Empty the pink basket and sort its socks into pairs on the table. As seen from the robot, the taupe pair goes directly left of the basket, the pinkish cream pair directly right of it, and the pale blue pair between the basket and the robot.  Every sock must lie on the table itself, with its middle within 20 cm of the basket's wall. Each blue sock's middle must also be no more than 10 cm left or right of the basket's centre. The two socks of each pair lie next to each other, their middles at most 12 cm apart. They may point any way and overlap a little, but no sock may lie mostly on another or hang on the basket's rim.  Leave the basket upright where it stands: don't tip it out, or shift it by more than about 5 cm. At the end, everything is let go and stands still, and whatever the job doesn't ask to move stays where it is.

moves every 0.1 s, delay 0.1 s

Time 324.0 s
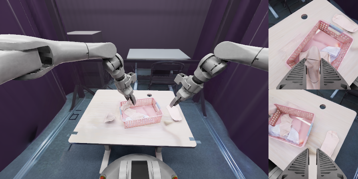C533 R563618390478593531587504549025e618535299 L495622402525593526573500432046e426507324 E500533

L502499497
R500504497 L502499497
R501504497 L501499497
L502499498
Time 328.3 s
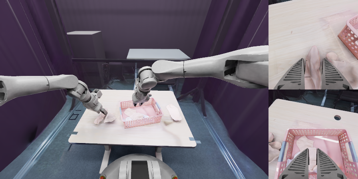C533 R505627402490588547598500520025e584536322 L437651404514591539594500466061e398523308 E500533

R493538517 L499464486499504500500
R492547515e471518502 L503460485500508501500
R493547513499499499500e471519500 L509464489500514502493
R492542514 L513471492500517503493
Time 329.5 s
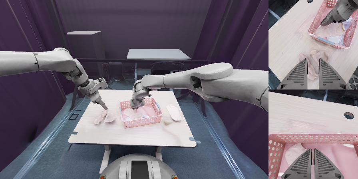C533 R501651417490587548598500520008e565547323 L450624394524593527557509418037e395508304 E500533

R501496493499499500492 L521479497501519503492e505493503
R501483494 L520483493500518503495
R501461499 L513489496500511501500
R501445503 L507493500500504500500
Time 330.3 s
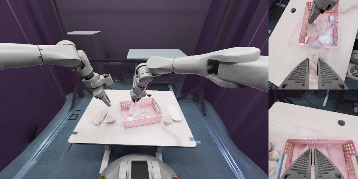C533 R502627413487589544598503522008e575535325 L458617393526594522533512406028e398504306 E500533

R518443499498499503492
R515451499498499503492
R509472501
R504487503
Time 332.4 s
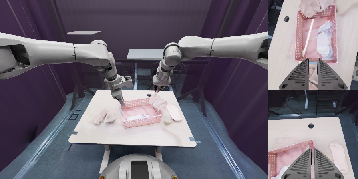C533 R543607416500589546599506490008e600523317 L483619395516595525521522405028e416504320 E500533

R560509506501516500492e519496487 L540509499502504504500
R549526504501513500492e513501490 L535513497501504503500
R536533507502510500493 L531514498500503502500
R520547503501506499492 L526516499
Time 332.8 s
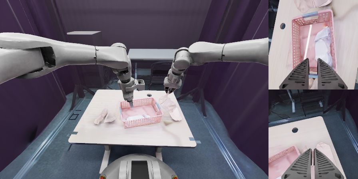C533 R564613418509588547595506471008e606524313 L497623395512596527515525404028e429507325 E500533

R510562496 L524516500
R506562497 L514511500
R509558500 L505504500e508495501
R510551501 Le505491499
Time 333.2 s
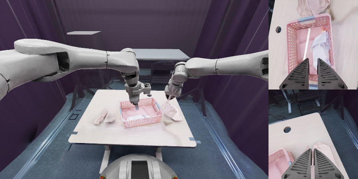C533 R568631421511587548594506467008e604531313 L504628394511596526514524404028e437510327 E500533

R510547501 L503496503
R507542499 L504498502
R504541495 L503500500
R501528493499499499519
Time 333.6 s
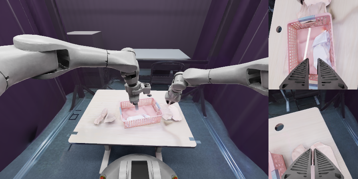C533 R571645423511587548594506467008e601538314 L504627395511596526514525404028e438508327 E500533

R501516494499500499519 Le504492499
R501509495499500500515 Le504492499
R501508495 L502496503
R501508494
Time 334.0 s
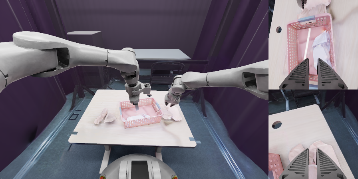C533 R571648423512587548594505467024e600540314 L505627395512596527514525404028e438506327 E500533

R501508494 L498502499
R501507496 L498501499
R500504497
R501502498
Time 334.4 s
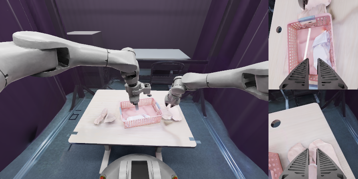C533 R572650422512587547594505467024e600541314 L504627395511596527514525404028e438506327 E500533

hold
hold
hold
R499488493 L504513504500498500500
R497476487 L507525507
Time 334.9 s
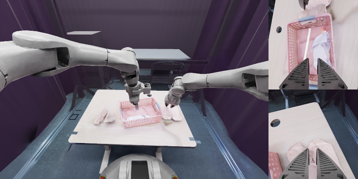C533 R571650420512588546594505467024e601540313 L504628395511596527514525404028e439507327 E500533

R496461488501497500500 L510537508500497500500
R496454488501494500500 L510541511500496501500
R496458486500488500500 L508541510
R496463486500484500500 L507539509
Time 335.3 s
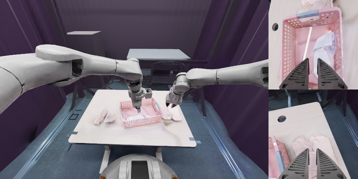C533 R569640412508589545596504474024e608534309 L508641400510596528519525405028e447515329 E500533

R496469486500482500500 L505529505
R496471488500482500500 L503520502
R496473488499482500500 L501514502
R496473488499482500500 L500511502
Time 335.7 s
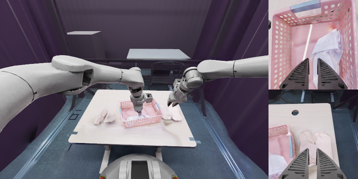C533 R567632404497590543600504499024e615527304 L510651402509596527519525405028e454522328 E500533

R496474488499481500500 L500508501500500500472
R496474487500482500500 L499507499500500500472
R496474487500482499500 L498505499500500500491
R495475487499482500500 L498504500500500500493
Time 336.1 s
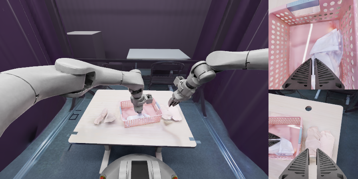C533 R564625397486591538597504525024e618522301 L510653403510596528519526405008e455523328 E500533

R495476487499482500500 L498492500500500501493
R496475489499483500500 L498479499500500501493
R497480497500490500500 L498461499
R499486504502497500500e500500500 L497450500
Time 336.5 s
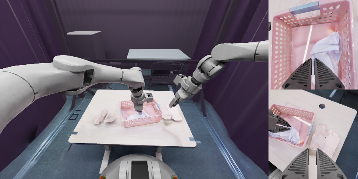C534 R562624388478593530588506548024e619523298 L510652401509596528519526405008e454524327 E500533

R500491507e501502500 L499443498498500500493
R501499502 L500440494496500499493
L503439491494499499493
L504439488492499499493
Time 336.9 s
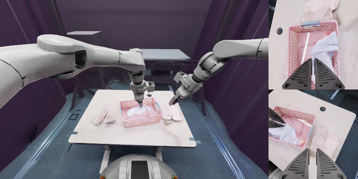C534 R562621389477592531587505549024e620523298 L511631399511597523519521404008e451511326 E500533

R500499502 L505446490493500499493
R500499501 L503454492495499499493
L501475496
L499491500
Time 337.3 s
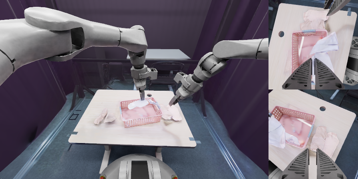C534 R562621389477592531587505549024e620523298 L513612394512598515520512403008e453499323 E500533

L499499499
L498500499
L498500499
L498500498
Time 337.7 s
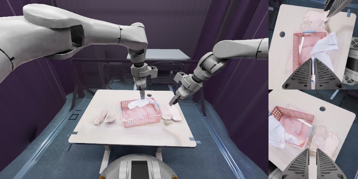C534 R562621389477592531587505549024e620523298 L513611394512598515520512403008e453498323 E500533

hold
hold
hold
hold
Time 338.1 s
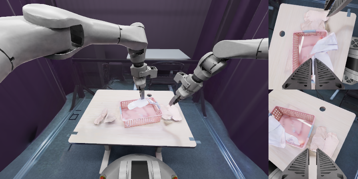C534 R562621389477592531587505549024e620523298 L512611394512598515520512403008e453498323 E500533

hold
L505501486499502500493
L509502472499504500493
L512503459499505500493
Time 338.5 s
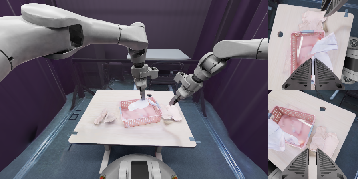C534 R562621389477592531587505549024e620523298 L514611390512598513519511402008e452498323 E500533

L512504450498505500493
L512508446497506500493
L512511446498506501493e492501500
L510526455501505501493e496510503
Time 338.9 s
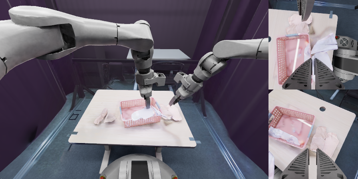C534 R562621389477592531587505549024e620523298 L520613370514599509511508401008e446499323 E500533

L508536467504504501493
L505548480505502501493
L501556489505501501493
L500553502507501500493e505528505
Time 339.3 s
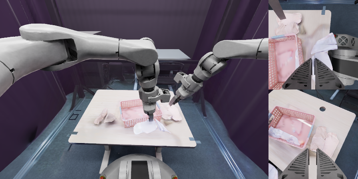C534 R562621389477592531587505549024e620523298 L523627359513598515507514401008e445507325 E500533

L501548510508501500493e509520503
L504531525511500499493
L503523532512500500493
L502525528510500500493e512511501
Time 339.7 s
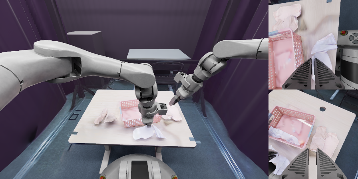C534 R562621389477592531587505549024e620523298 L522643365512595527506527404008e447516327 E500533

L502528520507500500493e513511501
L505526515505500499493
L504528510504501499493
L503517502502500499515
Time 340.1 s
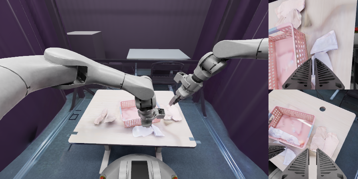C534 R562621389477592531587505549024e620523298 L522654373512593536506535407008e451521327 E500533

L503504499501500499515
L501487494500500500513
L498475490e493480500
L496464492498500500500
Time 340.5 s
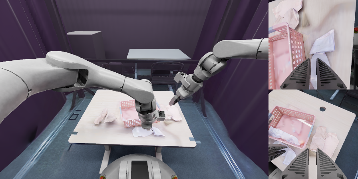C534 R562621389477592531587505549024e620523298 L522654370512593536506535407021e450522327 E500533

L496458496496500500500
L499459503490500499500
L500463509485500499500
L495465526487498499500e512463492
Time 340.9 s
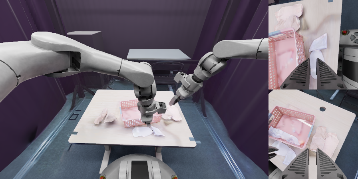C534 R562621389477592531587505549024e620523298 L521640366513597523506522403021e448510326 E500533

L491469531488497499500e516472493
L478481539497496499505
L466495541505495499505
L464503533507494500505
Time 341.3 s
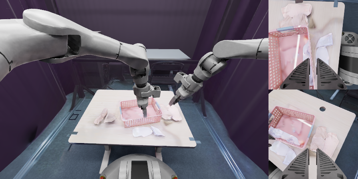C534 R562621389477592531587505549024e620523298 L514631377513599512511510401024e450501324 E500533

L471503528506495500500
L484503515503498500500
L494502507
L500501503
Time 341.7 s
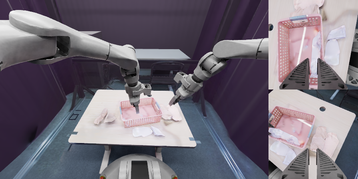C534 R562621389477592531587505549024e620523298 L505632385512598518516516403027e444501324 E500533

L500501503
L501501503
L501501503
L500501502
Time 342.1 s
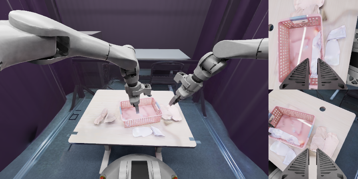C534 R562621389477592531587505549024e620523298 L505632386512598518516516403027e444502324 E500533

hold
hold
hold
L503512506
L505524512498500500500
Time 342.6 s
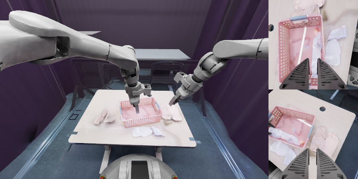C534 R562621389477592531587505549024e620523298 L505633387512597519516517403027e444503324 E500533

L506534509
L507536506
L506538503
L506538503
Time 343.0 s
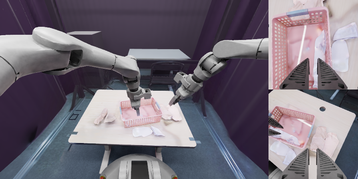C534 R562621389477592531587505549024e620523298 L506645391512598518516516403027e451511326 E500533

L505530502
L504522500e505520501
L503514500e502515501
L500513497
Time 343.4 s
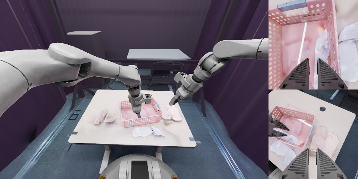C534 R562621389477592531587505549024e620523298 L508655393512598518515516402027e455519327 E500533

L499508499499499500474
L500504499500499500474
L500503500500499500491
L500503499499500500493
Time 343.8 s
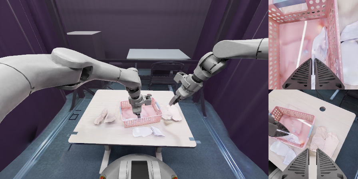C534 R562621389477592531587505549024e620523298 L508658393512598518516516403008e455522327 E500533

L499490498499500500493
L499477498499500500493
L499459499
L499448499
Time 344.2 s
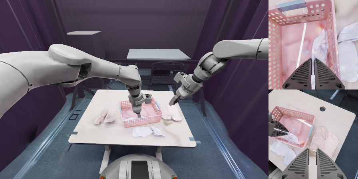C534 R562621389477592531587505549024e620523298 L509653393512598517515515402008e454518326 E500533

L499442496
L498440493
L498439488498499500493
L499438485e485466490
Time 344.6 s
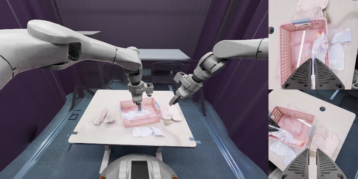C534 R562621389477592531587505549025e620523298 L509631390512598517515515402008e449504325 E500533

L499446486498499500493e487471490
L495457488
L497475494
L499490497
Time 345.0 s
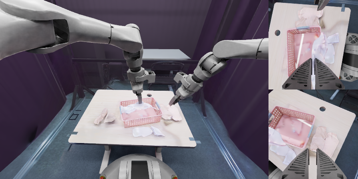C534 R562621389477592531587505549025e620523298 L509612386512598515516513402008e445494321 E500533

L499499497
L499499496
L499499497
L500500497
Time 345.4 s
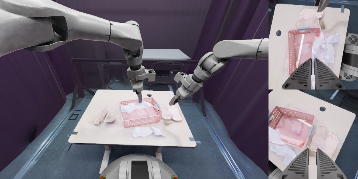C534 R562621389477592531587505549025e620523298 L509611386512598515516513402008e445493321 E500533

L500500498
hold
hold
hold
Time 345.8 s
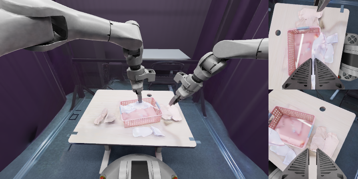C534 R562621389477592531587505549025e620523298 L508611385512598515516513402008e445492321 E500533

L500500487499502500493
L500501474498504500493
L500502460498507499493
L499502452498508499493
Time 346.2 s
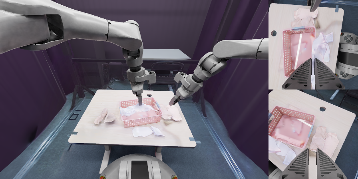C534 R562621389477592531587505549025e620523298 L509612377513598512512510401008e442492320 E500533

L498503447498508500493
L498504448498508500493e483491492
L498516453499508500493e488496496
L501524461500508499493
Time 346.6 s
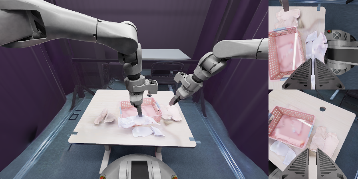C534 R562621389477592531587505549025e620523298 L508614356514599506501506400008e434491318 E500533

L501538473500505499493
L501548484
L502552492
L503552496501501499493
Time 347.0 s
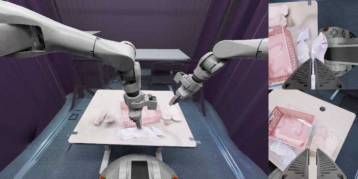C534 R562621389477592531587505549025e620523298 L508629347515599506496507400008e432497320 E500533

L504544511
L505537520502501500493e514521508
L506530525
L506526524502501499493
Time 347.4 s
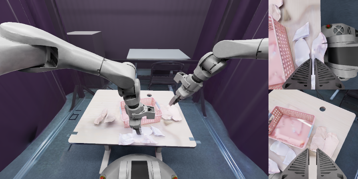C534 R562621389477592531587505549025e620523298 L508645352514599508496509400008e436508324 E500533

L504526517
L503527510
L503517504501500499515
L503506501501500499515
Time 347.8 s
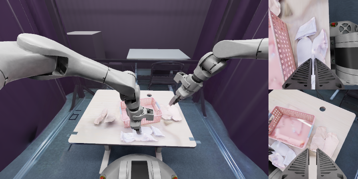C534 R562621389477592531587505549025e620523298 L509655359515598510496510401009e439513326 E500533

L501488499500501500513
L499475497
L494463496e482479494
L490458495500500500500e478476492
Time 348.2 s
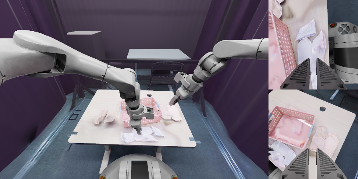C534 R562621389477592531587505549025e620523298 L509649358515598509495510401021e438510325 E500533

L483456494498500500500
L480453493497500500500
L469460500498499500500
L459469505
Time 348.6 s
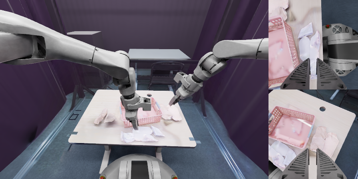C534 R562621389477592531587505549025e620523298 L502633354515599505495506400021e429499320 E500533

L453479511
L453483513
L461487512
L469489511e473500483
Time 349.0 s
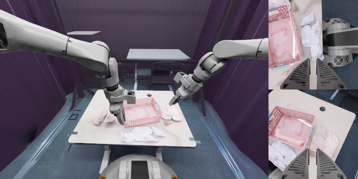C534 R562621389477592531587505549025e620523298 L483626357514599505496505400021e416493312 E500533

L485493506e484503491
L497498501
hold
hold
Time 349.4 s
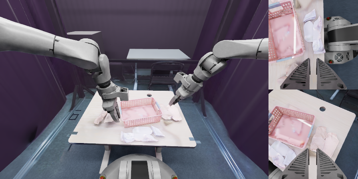C534 R562621390477592531587505549025e620523298 L476623359515599505496506400021e410493309 E500533

hold
hold
hold
hold
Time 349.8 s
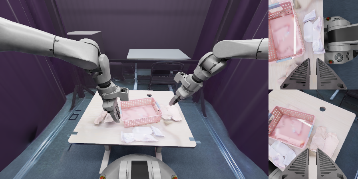C534 R562621390477592531587505549025e620523298 L477623359515599505496506400021e410493309 E500533

hold
hold
hold
hold
